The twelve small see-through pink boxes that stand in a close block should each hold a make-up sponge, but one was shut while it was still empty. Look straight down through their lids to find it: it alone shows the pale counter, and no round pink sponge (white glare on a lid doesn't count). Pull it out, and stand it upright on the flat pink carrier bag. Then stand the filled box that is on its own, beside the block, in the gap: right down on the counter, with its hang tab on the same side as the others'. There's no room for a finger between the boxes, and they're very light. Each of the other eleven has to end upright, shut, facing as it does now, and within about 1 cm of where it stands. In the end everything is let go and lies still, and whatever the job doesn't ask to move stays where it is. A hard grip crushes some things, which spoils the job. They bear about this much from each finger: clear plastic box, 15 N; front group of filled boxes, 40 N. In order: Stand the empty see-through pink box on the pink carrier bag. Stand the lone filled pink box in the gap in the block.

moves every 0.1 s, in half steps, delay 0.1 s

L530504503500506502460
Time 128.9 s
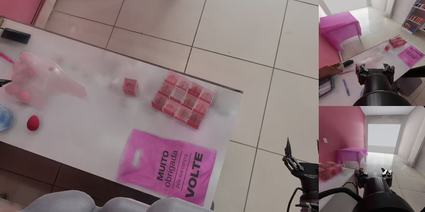C573 R610742299509527596600498491088e566754150 L390707341543583537566500425089e378642226

L560508505500514502460
L554508503500512502460
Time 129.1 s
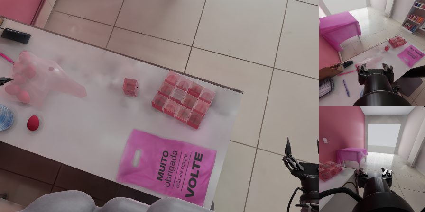C573 R610742299509527596600498491088e566754150 L393707342543583536564500423069e378642226

L552510503500514504461e515478517
L564510504500518504473e516472523
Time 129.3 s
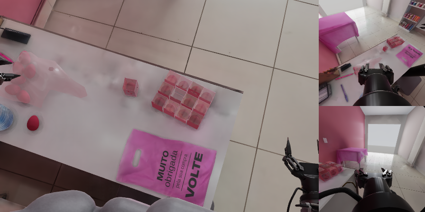C573 R610742299509527596600498491088e566754150 L399708342544583534560501420041e379641228

L574512504497520506485
L574512504497522506500
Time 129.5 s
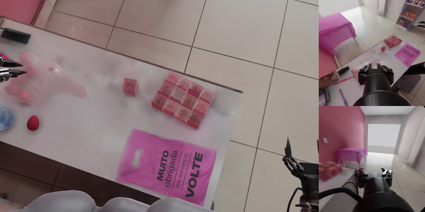C573 R610742299509527596600498491088e566754150 L405709343545584531555502417022e380639230

L576512505499524506500
L574512504500524504500
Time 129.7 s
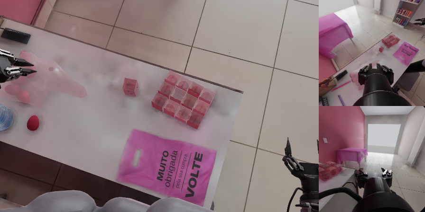C573 R610742299509527596600498491088e566754150 L412710343545585527549502413021e380638233

L574512504500526504500
L574516504499528506500e510488549
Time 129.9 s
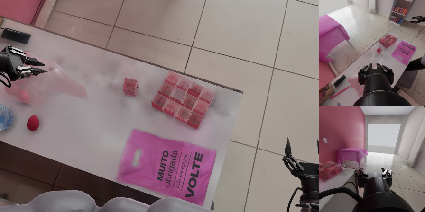C573 R610742299509527596600498491088e566754150 L419711344546585524541503409021e380638237

L568514504497526506500e512484547
L568516504497524506500
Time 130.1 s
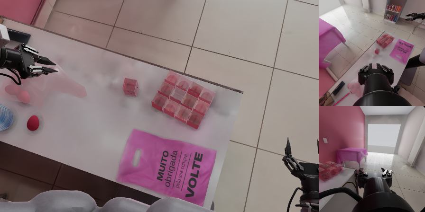C573 R610742299509527596600498491088e566754150 L425712344547586520534504406021e380637240

L570516504499526506500
L562516503499524506500
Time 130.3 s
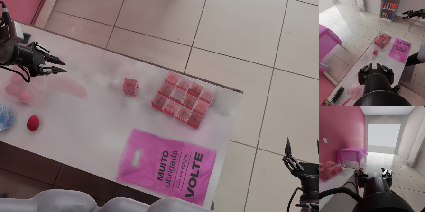C573 R610742299509527596600498491088e566754150 L431713345546587516526504404021e381636245

L562518503499526506500
L568520504499528506500
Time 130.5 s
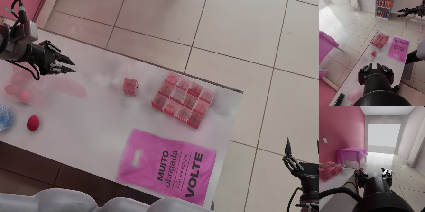C573 R610742299509527596600498491088e566754150 L438715345546588512518504402021e382635250

L560518503498524504500
L560518505498524504500e533480553
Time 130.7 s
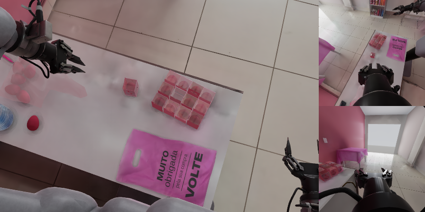C573 R610742299509527596600498491088e566754150 L446717346545589506506504400021e385634257

L564522508499526506500e543476558
L558520505499522508500
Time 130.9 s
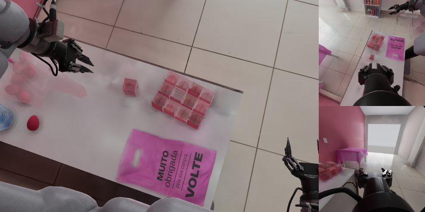C573 R610742299509527596600498491088e566754150 L452719346544590502497504400021e388633262

L558522505499522506500
L566524508499524506500
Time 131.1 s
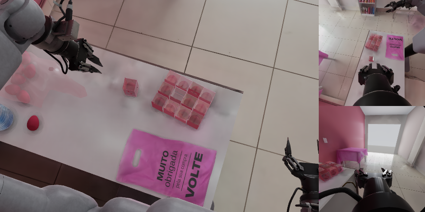C573 R610742299509527596600498491088e566754150 L456720346542591499491504400021e391631266

L562524505499524506500
L564524506500524504500
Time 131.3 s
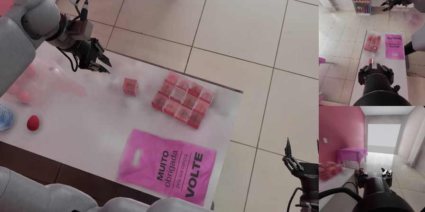C573 R610742299509527596600498491088e566754150 L464723347540592495480503402021e396630273

L566528506500522504500
L568530506499522506500
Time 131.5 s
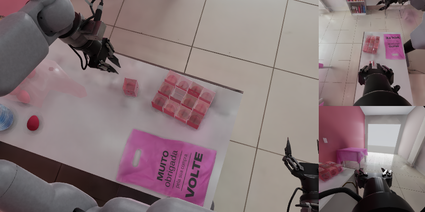C573 R610742299509527596600498491088e566754150 L470725348538592492472503404021e401629278

L568530506499522506500e570490552
L568532508500520504500
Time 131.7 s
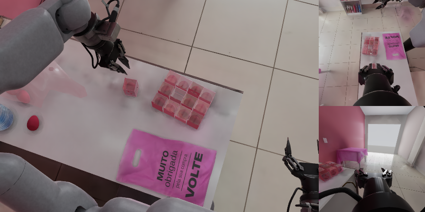C573 R610742299509527596600498491088e566754150 L477728348535593489465502407021e407628284

L562530505500518504500
L540520504500512504500
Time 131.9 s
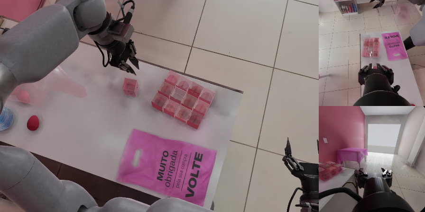C573 R610742299509527596600498491088e566754150 L482730349534593487460502409021e412628287

L534516503500508502500
L534516505
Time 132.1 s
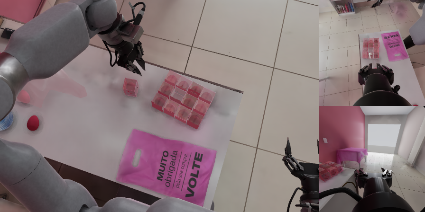C573 R610742299509527596600498491088e566754150 L487733349532594485455501411021e416628291

L532516503500504500500
L526512502
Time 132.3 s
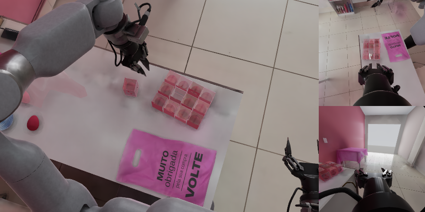C573 R610742299509527596600498491088e566754150 L490735350531594485453501411021e419628293

L522510502500502502500
L518508502
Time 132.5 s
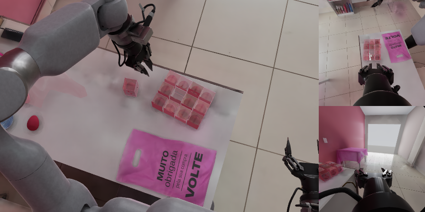C573 R610742299509527596600498491088e566754150 L492735350531594485453501412021e421629294

L514506503500502500500
L512506503
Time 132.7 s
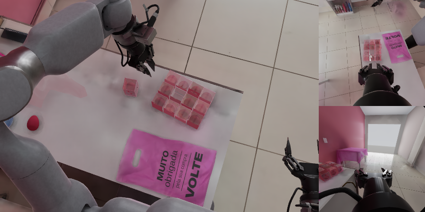C573 R610742299509527596600498491088e566754150 L494736350530594484452501412021e423629295

L512506501
L512504501500502500500
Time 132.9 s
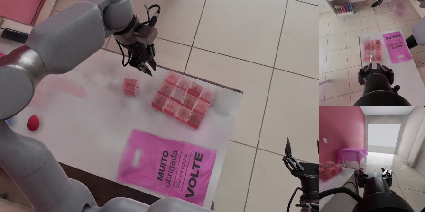C573 R610742299509527596600498491088e566754150 L495737350530594484452501412021e423629296

L512504501
L510504501
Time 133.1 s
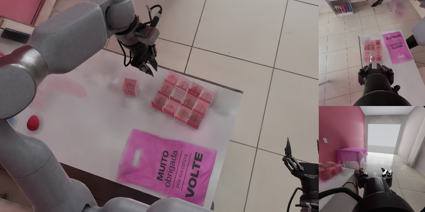C573 R610742299509527596600498491088e566754150 L496737350530594484452501413021e424629296

L506502501
hold
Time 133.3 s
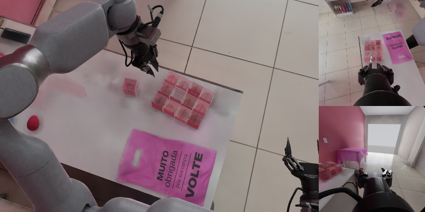C573 R610742299509527596600498491088e566754150 L497738350530594484451501413021e425629297

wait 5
L519512486502500500500
L539522469504500498500
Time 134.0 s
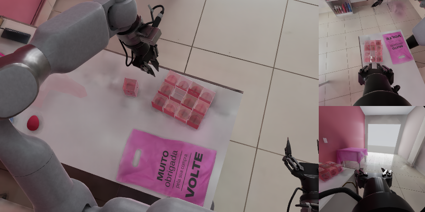C573 R610742299509527596600498491088e566754150 L498738350530594485452501413021e425629297

L548532452504500496500
L548536454506500497500
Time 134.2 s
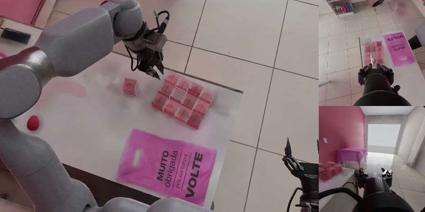C573 R610742299509527596600498491088e566754150 L502741348532594487452504412021e426629297

L534528461504500498500
L531534463504502498500
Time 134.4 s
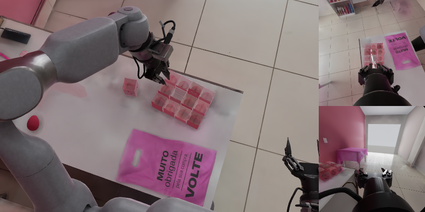C573 R610742299509527596600498491088e566754150 L506743345533594489453506412021e427628296

L531540471
L527542464500500498500
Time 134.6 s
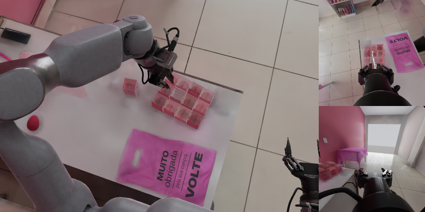C573 R610742299509527596600498491088e566754150 L510747342534594491453509412021e428628297

L514526479
L505526486
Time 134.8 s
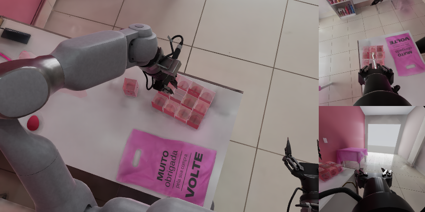C573 R610742299509527596600498491088e566754150 L513751339535593492453510412021e430629298

L505528494
L501530492
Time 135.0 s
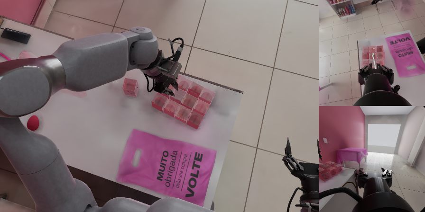C573 R610742299509527596600498491088e566754150 L513752339535593492454510412021e430629298

L501524494
L501520494
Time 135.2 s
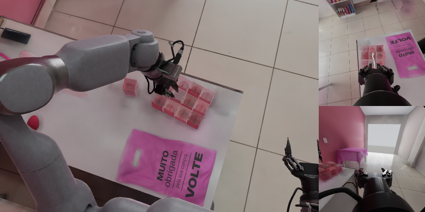C573 R610742299509527596600498491088e566754150 L514756338535593492454510412021e431630300

L499518494
L498514496
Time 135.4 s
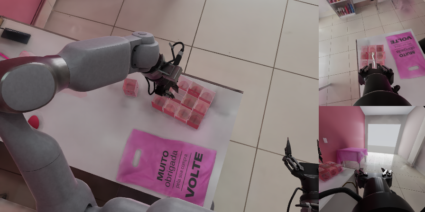C573 R610742299509527596600498491088e566754150 L514757338535593492454510412021e431631301

L498512496
L500512496
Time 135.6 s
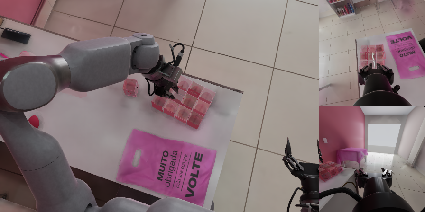C573 R610742299509527596600498491088e566754150 L514758338535593492454509412021e432631301

L498514496
L498512496
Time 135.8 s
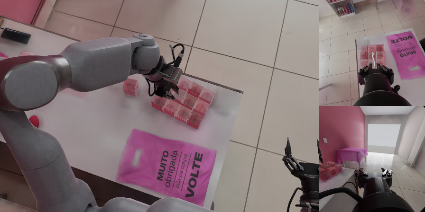C573 R610742299509527596600498491088e566754150 L514759338535593492454510412021e432632302

L498506498
L498504498
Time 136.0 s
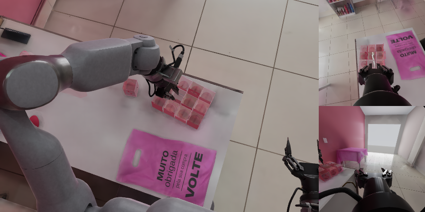C573 R610742299509527596600498491088e566754150 L514760337535593492453509412021e432632302

hold
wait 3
L496500498500500502485
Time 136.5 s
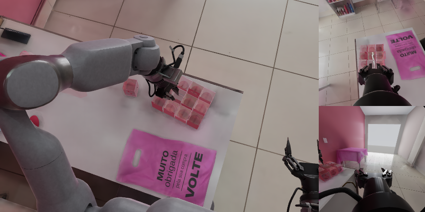C573 R610742299509527596600498491088e566754150 L514760337535593492453509412021e432632302

L496500496500500500485
L498500496500500500490
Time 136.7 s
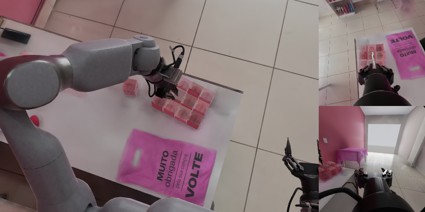C573 R610742299509527596600498491088e566754150 L514761337534594491453509412010e432632302

hold
hold
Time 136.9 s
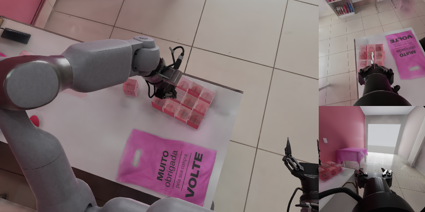C573 R610742299509527596600498491088e566754150 L514761337534594491453509412002e432632302

hold
L500486502
L502474504
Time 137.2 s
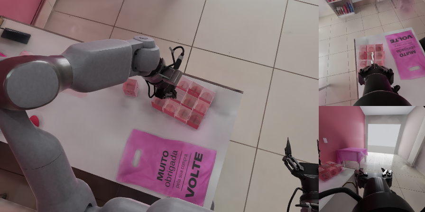C573 R610742299509527596600498491088e566754150 L514761337534594491453509412002e432632302

L504454504
L505440507
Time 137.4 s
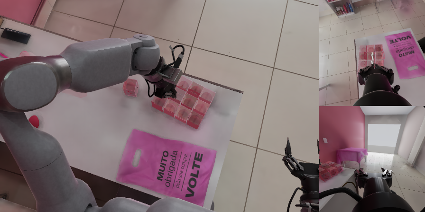C573 R610742299509527596600498491088e566754150 L514759336534594491453509412002e432631301

L505430507
L503428506
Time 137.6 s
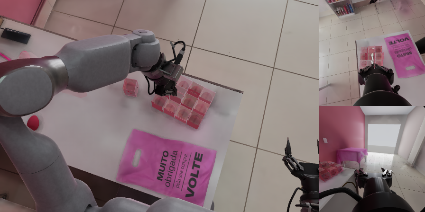C573 R610742299509527596600498491088e566754150 L514754336534594491453508412002e431629299

L503422506
L503416506
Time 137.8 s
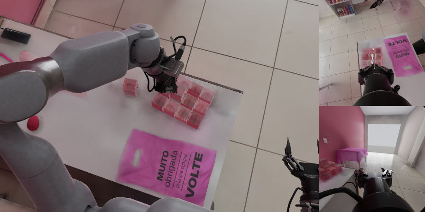C573 R610742299509527596600498491088e566754150 L514745336534594491453508412002e429626295

L505446507
L506478505
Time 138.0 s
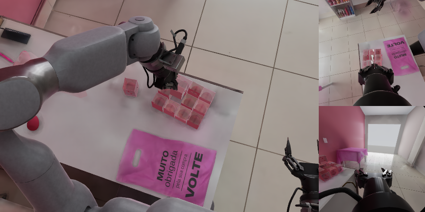C573 R610742299509527596600498491088e566754150 L514738337534594491453509412002e428624292

hold
hold
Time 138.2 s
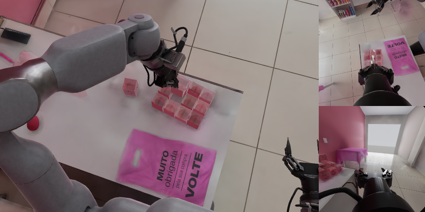C573 R610742299509527596600498491088e566754150 L514737337534594492453509412002e428624291

L486494473500508500500
L472490447500516500500
L476494454500514500500
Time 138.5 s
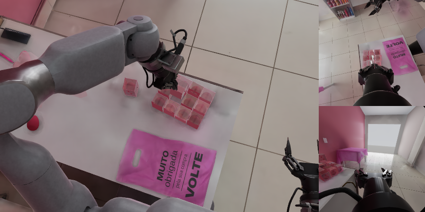C573 R610742299509527596600498491088e566754150 L512736334534594490450509414002e426623290

L474496452500516500500
L467496441500522500500
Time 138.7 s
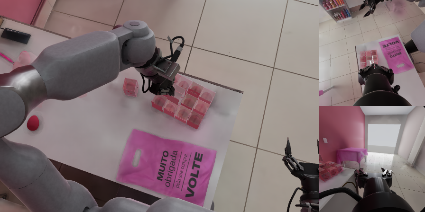C573 R610742299509527596600498491088e566754150 L510735329533594489445509417002e423623287

L467496439500522500500
L467498439498524500500
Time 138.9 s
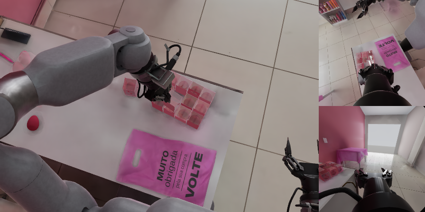C573 R610742299509527596600498491088e566754150 L507735325532594487440510421002e420622285

L466500435498526500500
L471500447500522500500
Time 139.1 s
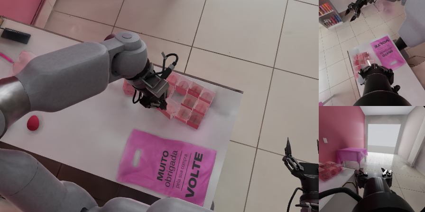C573 R610742299509527596600498491088e566754150 L503735317531594483432509428002e416622282

L471502445500522500500
L467504439500526500500
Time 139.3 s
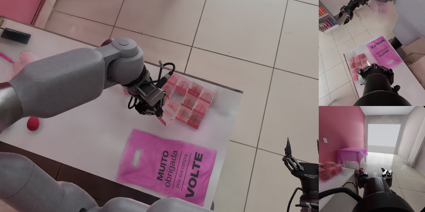C573 R610742299509527596600498491088e566754150 L500735312529594481426509433002e413623280

L472504447500522500500
L474514450500522500500
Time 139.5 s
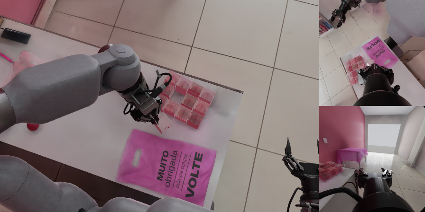C573 R610742299509527596600498491088e566754150 L497735306527594478420509440002e410623278

L469526445500526500500
L471528445498522500500
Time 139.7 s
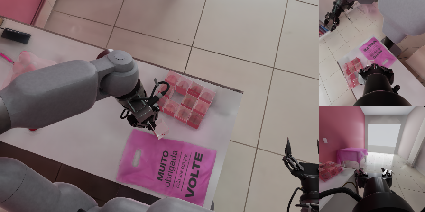C573 R610742299509527596600498491088e566754150 L495737301525594477416510447002e408624277

L480540458498520500500
L483554466498520500500e510506521
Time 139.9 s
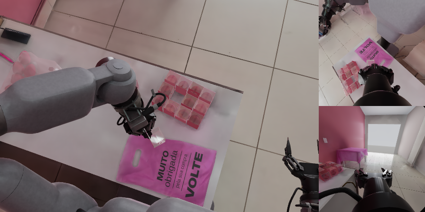C573 R610742299509527596600498491088e566754150 L492740297524594475412510454002e406625277

L483560466498518500500e516506527
L486540479498512502500
